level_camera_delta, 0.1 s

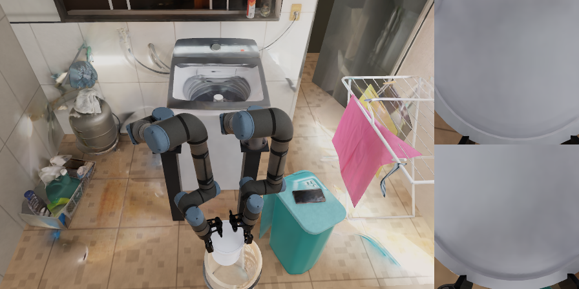R 154 1475 727, -11 99 -2, -22 -1 98, 88. L -16 1476 687, 23 97 5, 21 0 -98, 88. Camera 2107, 1 73 68, 100 -1 0

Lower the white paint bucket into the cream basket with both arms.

R512512488500501500500 L517510490500500502499
